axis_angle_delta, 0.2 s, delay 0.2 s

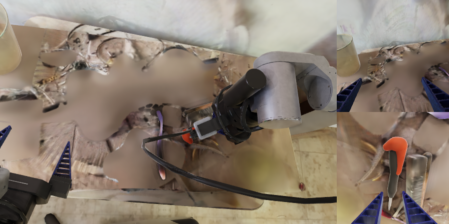R 298 -103 75, 0 -1 -100, 94 35 -1, 33. L 241 314 203, 92 -27 -28, -29 -96 -2, 103. Camera 137 198 694, 30 -25 -92, -7 -97 24

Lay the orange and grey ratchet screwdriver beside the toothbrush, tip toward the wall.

right position: 0.2 -0.3 -0.8; rotation: 0.05 -0.03 -1.00 8.6; gripper: 3.6
